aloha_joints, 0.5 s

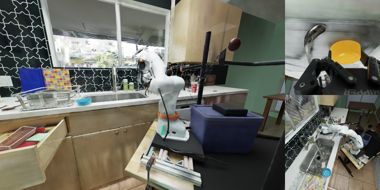R joints -36 45 -30 -83 -20 130 88, 293 -709 19, -43 -42 -80, 72 -70 -2, 70. Camera -93 631 266, 39 -90 -22, -92 -40 0
[-0.629, 0.781, -0.524, -1.443, -0.343, 2.260, 1.531, 0.79]

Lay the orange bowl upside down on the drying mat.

[-0.627, 0.795, -0.533, -1.427, -0.346, 2.260, 1.558, 1.00]
